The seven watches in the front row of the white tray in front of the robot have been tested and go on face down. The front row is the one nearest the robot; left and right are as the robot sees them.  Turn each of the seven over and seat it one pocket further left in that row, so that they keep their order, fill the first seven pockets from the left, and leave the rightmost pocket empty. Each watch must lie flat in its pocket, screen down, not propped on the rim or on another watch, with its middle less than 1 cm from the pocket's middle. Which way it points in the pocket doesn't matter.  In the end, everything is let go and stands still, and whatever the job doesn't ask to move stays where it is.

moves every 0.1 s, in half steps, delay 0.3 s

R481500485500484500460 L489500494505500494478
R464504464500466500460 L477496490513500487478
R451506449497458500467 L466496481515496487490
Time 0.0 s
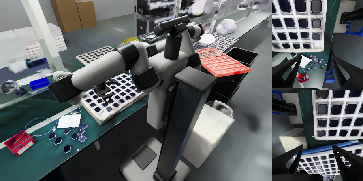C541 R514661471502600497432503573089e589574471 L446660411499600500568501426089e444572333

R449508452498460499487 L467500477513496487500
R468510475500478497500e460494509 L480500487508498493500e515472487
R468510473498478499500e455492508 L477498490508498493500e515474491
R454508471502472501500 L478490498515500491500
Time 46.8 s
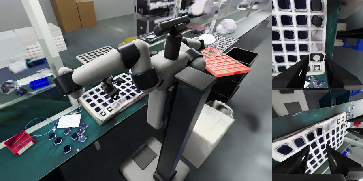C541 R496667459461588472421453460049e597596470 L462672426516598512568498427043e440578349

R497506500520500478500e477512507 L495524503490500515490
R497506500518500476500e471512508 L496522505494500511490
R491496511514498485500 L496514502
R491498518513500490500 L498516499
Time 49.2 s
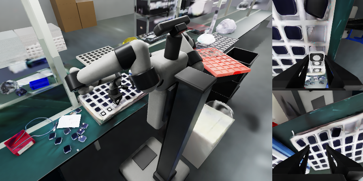C541 R498673458499600501409500458049e585597473 L462683426500600499568499426043e440587362

L500506500
L500512497500498500490
L501516498
L503518500
Re492478504 L500514503
Re491476505 L503512502
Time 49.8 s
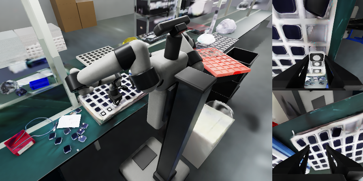C541 R499673459500600501409500458049e585597473 L461685425500600499568499427043e440588362

R493496505 L503510502
R492496504 L503508502
R500502497 L502502501500500500514
R500502497
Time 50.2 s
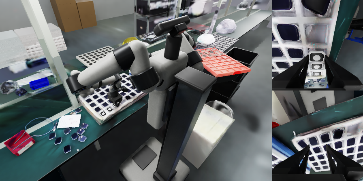C541 R499673459501600501410501457049e585595474 L461688425500600499569499427043e440590362

R501502498e492480504 L502496501
Re492480504 L504492498498500499496
R498496506 L504478498
L501466498
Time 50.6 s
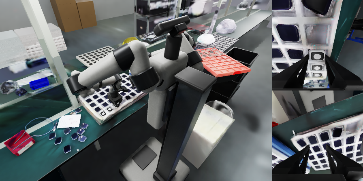C541 R499674458501600500409501458049e584594474 L461688426500600500568500427048e440590362

L497452498511498486500
L491444493521498473500
R479500478500502500490 L475444486522496472500
R458498457498500499490 L474446487524496473500
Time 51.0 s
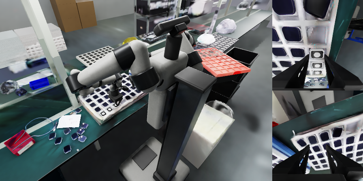C541 R499673459500600501409501458049e583593474 L463684427504600504567500426045e440587358

R467498461498498499494e462508506 L486466492514498483500
R470504467e461506505 L485470490512498481523
R459506471 L491462495522500472523
R451510459 L475458490523498470513
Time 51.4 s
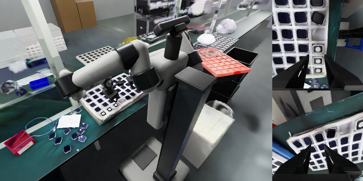C541 R493673452500600499409500458039e578596475 L458674425519596520569501427045e441578343

R464520459 L478464486522498469500
R483516479 L486480492512498481500
R494524488e480500500 L488482493512498481500
R495528491e480498500 L493474499520500475500
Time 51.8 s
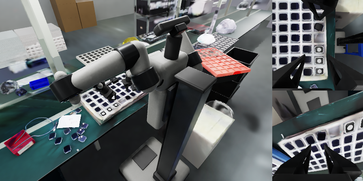C541 R484675447499600500409499459039e570600475 L457666426539584537567501426067e443574335

R495520496 L485482493514498483500
R491510495 L489486491511500483500
R497516500 L498478499517502478500
R502518501 L493480499516500480500
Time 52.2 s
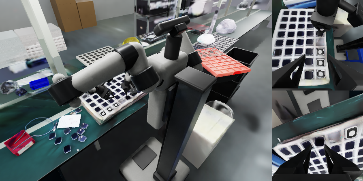C541 R484680444501600500409501459039e567602475 L453662425548575546569501427067e444574331

R504512498 L495494493504500488500
R504510495 L497492498505500491500
R502512497 L497484500507500491500
R502514497 L496486499507500491500
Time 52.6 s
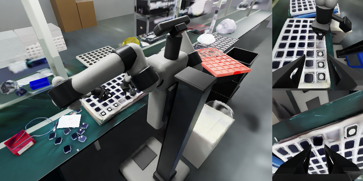C541 R483681445500600501409500459039e566603475 L453660425556564553568500427067e444575329

R504514495e494494501 L497486498507500491500
R504508495e494492501 L497490500503500492500
R501504498 L498496499
R496502505 L500496500
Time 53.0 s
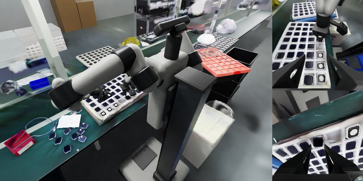C541 R483684444500600500409500459039e565604474 L453657425560557557568501427067e444576329

R498504503 L502494501
L502494501
L499496502
hold
